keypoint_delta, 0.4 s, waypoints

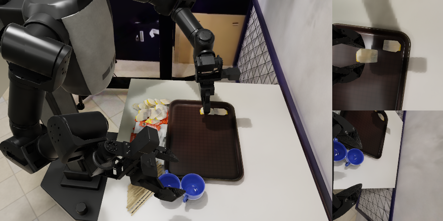R 50 652 339, 79 60 13, 16 0 -99, 92. L 176 820 754, 9 100 -2, 5 -2 -100, 41. Camera 886, 0 74 67, 100 0 0

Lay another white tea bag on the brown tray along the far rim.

L537519488511499514519496493
